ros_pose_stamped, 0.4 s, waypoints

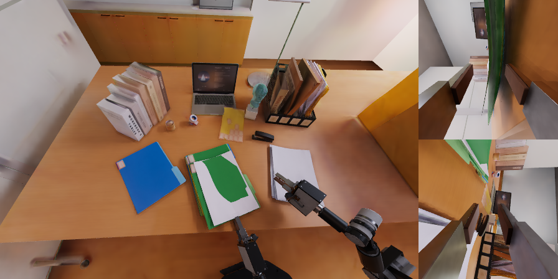R 603 -177 108, 91 35 -24, 22 8 97, 25. L 499 51 37, 100 5 0, 0 0 -100, 42. Base. Camera 483 208 745, 52 -19 -83, -28 -96 4
right_pose: {position: {x: 0.6035, y: -0.1768, z: 0.1079}, orientation: {x: 0.445, y: 0.649, z: 0.511, w: 0.347}}
right_gripper: {position: 0.0249}
left_pose: {position: {x: 0.4994, y: 0.0509, z: 0.0367}, orientation: {x: -0.512, y: 0.489, z: -0.486, w: 0.512}}
left_gripper: {position: 0.0420}
base: {forward: 0.0000, left: 0.0000, turn_left: 0.000}

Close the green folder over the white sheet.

right_pose: {position: {x: 0.6034, y: -0.1766, z: 0.1078}, orientation: {x: 0.447, y: 0.652, z: 0.506, w: 0.346}}
right_gripper: {position: 0.0248}
left_pose: {position: {x: 0.5057, y: 0.0511, z: 0.0367}, orientation: {x: -0.515, y: 0.486, z: -0.489, w: 0.509}}
left_gripper: {position: 0.0426}
base: {forward: -0.0002, left: 0.0002, turn_left: 0.000}
